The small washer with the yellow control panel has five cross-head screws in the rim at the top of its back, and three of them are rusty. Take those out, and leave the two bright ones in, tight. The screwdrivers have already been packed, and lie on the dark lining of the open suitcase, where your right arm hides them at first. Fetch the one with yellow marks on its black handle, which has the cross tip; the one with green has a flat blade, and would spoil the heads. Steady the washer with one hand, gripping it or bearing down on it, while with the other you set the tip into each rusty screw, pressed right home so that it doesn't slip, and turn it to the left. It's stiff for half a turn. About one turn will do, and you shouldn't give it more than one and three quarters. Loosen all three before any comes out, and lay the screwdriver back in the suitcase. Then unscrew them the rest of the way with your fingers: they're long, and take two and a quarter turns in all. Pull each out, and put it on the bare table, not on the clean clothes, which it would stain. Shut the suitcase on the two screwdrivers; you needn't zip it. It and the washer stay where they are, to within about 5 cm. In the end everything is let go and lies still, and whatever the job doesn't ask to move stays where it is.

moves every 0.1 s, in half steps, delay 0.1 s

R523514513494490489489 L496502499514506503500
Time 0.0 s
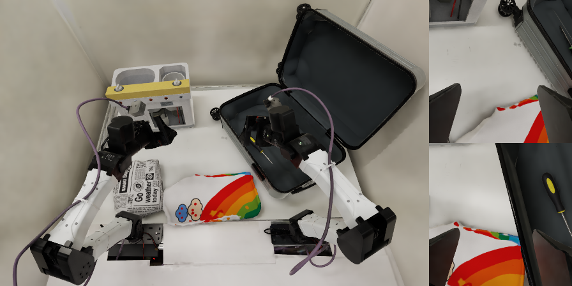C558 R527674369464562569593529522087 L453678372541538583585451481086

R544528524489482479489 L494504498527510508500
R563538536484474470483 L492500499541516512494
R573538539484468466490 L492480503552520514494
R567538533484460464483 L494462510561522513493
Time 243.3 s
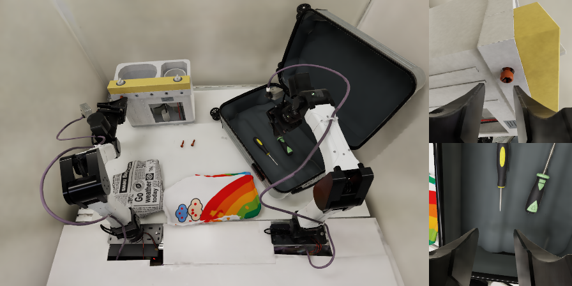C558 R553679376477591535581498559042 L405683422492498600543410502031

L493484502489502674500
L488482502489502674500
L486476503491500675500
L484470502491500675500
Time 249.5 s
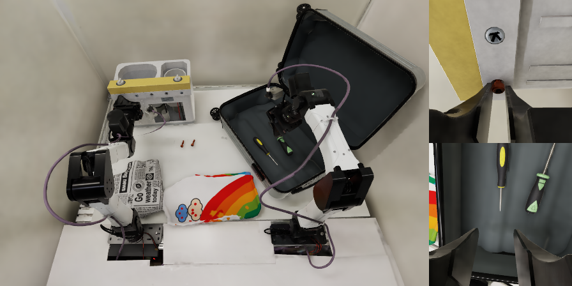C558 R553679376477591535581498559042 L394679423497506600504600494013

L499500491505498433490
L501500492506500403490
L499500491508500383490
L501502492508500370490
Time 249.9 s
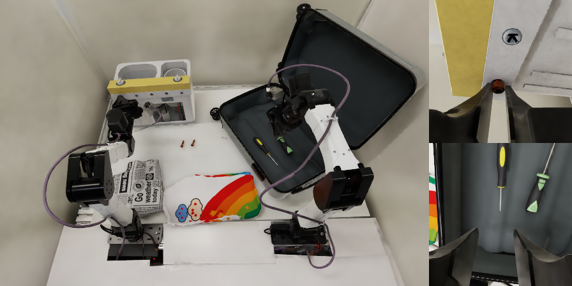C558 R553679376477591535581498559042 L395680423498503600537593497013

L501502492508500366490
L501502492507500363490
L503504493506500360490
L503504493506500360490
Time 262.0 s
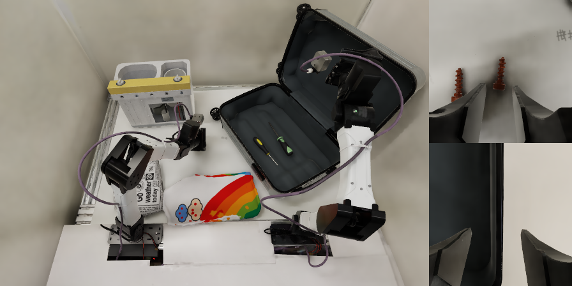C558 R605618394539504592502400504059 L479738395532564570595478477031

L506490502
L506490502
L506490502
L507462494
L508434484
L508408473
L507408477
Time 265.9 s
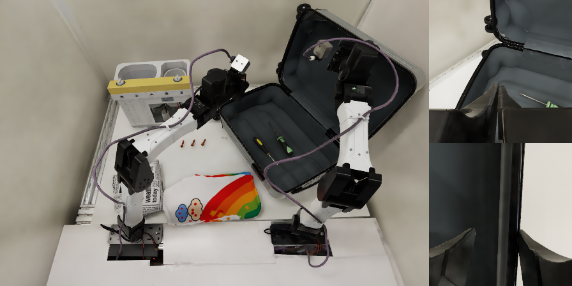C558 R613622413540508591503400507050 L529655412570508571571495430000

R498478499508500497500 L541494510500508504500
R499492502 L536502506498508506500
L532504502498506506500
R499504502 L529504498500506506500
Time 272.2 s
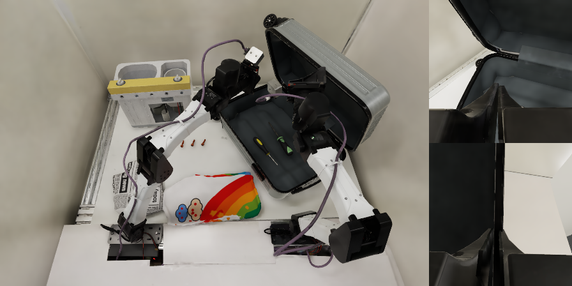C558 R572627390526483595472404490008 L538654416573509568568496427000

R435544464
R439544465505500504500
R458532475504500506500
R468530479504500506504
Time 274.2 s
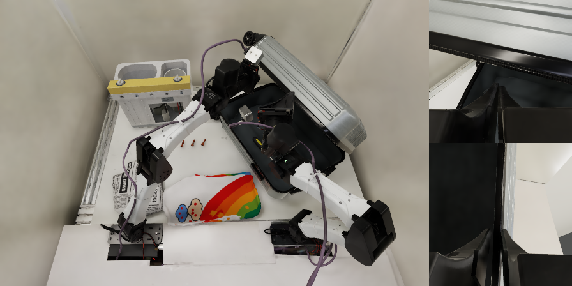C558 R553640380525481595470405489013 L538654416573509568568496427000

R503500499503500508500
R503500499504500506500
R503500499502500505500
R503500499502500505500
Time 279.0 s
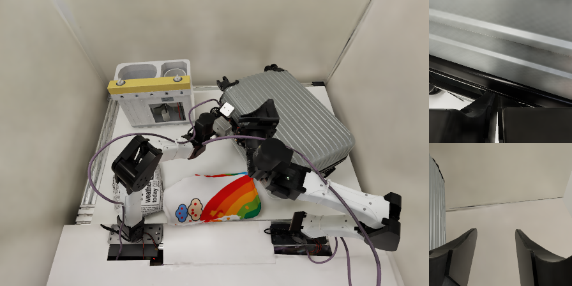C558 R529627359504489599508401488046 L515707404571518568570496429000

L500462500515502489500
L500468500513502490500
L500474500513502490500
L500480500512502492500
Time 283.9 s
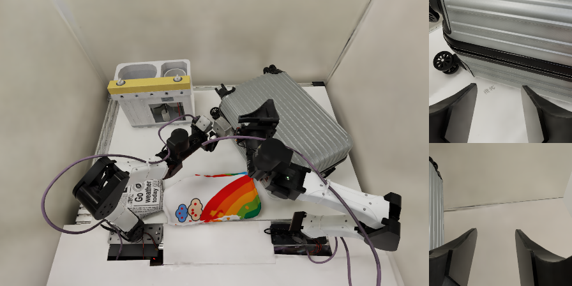C558 R529627359504489599508401489046 L498697386573509568569497427049

hold
hold
hold
hold
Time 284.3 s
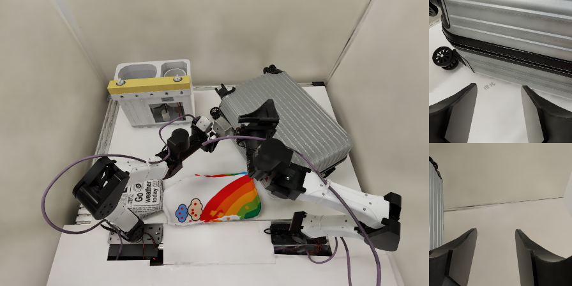C558 R529627359504489599508401489046 L498698386572510568569497428049

hold
hold
hold
hold
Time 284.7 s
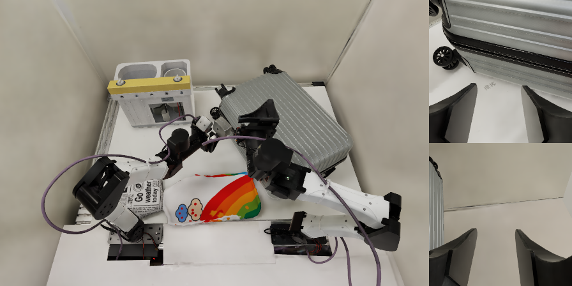C558 R529627359504489599508401489046 L498698386572510569569497428049

hold
hold
L503496499
hold
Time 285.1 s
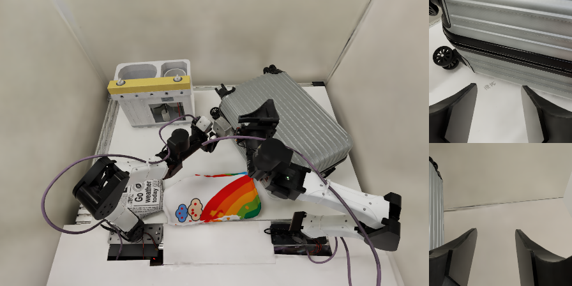C558 R529627359504489599508401489046 L498698386572510569569497428049

hold
hold
hold
hold
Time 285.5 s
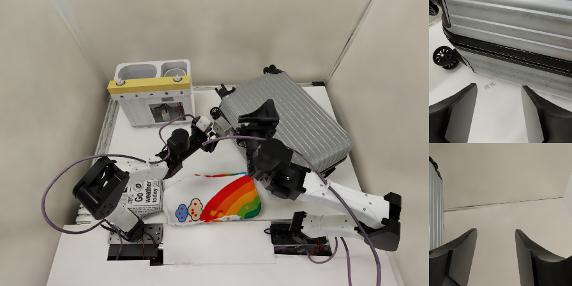C558 R529627359504489599508401489046 L498698386572510569569497428049

done
